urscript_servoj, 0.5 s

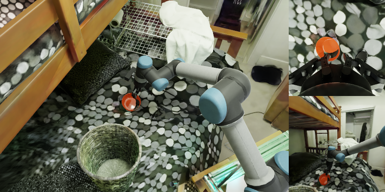R joints -157 -40 70 -128 -85 -23, 457 -674 87, 14 -9 -99, -69 -72 -3, 52. Camera 663 122 1193, -18 -56 -81, -95 30 0
servoj([-2.7395, -0.6982, 1.2182, -2.2343, -1.4779, -0.3942])
rq_move(99)

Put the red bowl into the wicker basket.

servoj([-2.7460, -0.6444, 1.1674, -2.2374, -1.4777, -0.3946])
rq_move(138)
